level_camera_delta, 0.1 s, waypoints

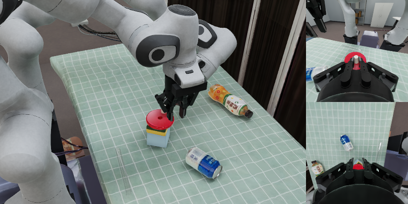R 71 676 773, 0 100 0, -92 0 -38, 30. L 49 754 907, -68 53 -50, -60 -1 80, 14. Camera 901, 0 63 77, 100 0 0

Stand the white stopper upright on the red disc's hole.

R500500500500500500501 L492500490497496501490
